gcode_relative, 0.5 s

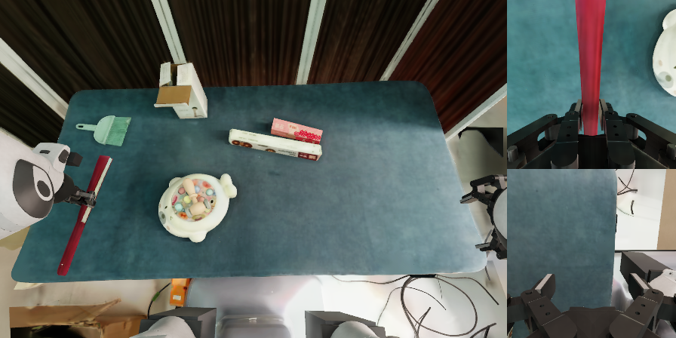R 280 -427 315, 0 0 -100, -100 -5 0, 85. L 354 483 166, 0 0 -100, -10 -100 0, 19. Camera 150 7 871, 40 3 -92, 2 -100 -2

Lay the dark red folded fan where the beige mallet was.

T2 G91 G1 X0.3 Y8.4 Z-106.5 A-0.3 B-0.3 C7.6 S0.2
